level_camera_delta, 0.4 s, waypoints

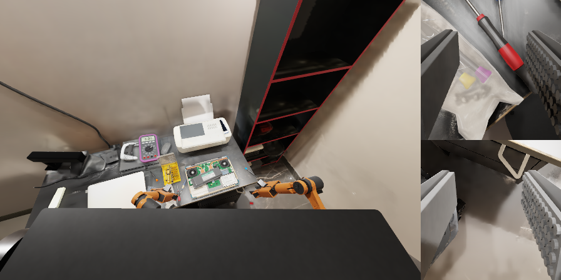R 261 831 280, -24 93 28, 77 1 64, 38. L -212 860 267, 16 93 34, 92 -2 -40, 39. Base. Camera 956, 1 79 61, 100 -1 0

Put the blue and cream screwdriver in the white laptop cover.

R500500500500500500499 L500500500500500500499 B517490510
